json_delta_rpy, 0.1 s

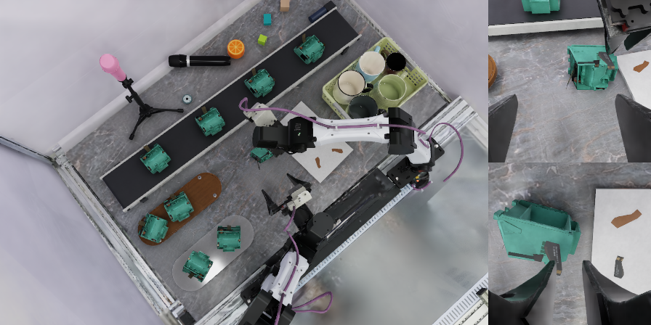R 329 35 105, 44 3 -90, 11 -99 2, 23. L 218 115 153, 99 -9 -11, -10 -100 -2, 82. Camera 138 300 1402, 15 -12 -98, -62 -78 0

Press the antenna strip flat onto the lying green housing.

{"right": {"grip": 0.29}, "left": {"grip": 0.98}}
